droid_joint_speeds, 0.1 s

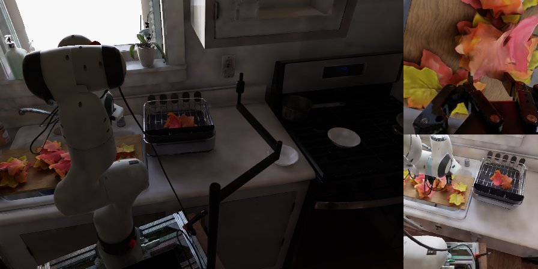R joints 2 -4 -11 -150 7 152 68, 456 -66 96, 11 5 -99, 98 15 12, 52. Camera -635 10 936, 71 -35 -61, -44 -90 1

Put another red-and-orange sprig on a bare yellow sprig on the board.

[0.00, -0.01, 0.00, 0.01, 0.00, -0.02, 0.01, 0.24]
